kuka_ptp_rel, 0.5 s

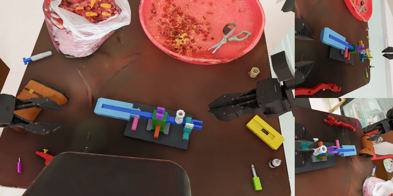R joints -56 -89 66 -118 -63 21 59, 363 -204 201, -3 79 -61, 96 -14 -23, 15. L joints -84 95 -114 -108 46 -19 -49, 329 248 135, 16 -83 -53, -99 -13 -10, 47. Camera 73 -45 819, 45 4 -89, 9 -100 0

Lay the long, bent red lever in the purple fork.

R: PTP_REL {A1 -0.54, A2 8.37, A3 0.01, A4 14.03, A5 -5.18, A6 3.67, A7 8.52}
R: GRIP(16.0)
L: PTP_REL {A1 4.53, A2 -3.92, A3 -6.02, A4 8.55, A5 -5.02, A6 -20.35, A7 -1.22}
L: GRIP(46.6)
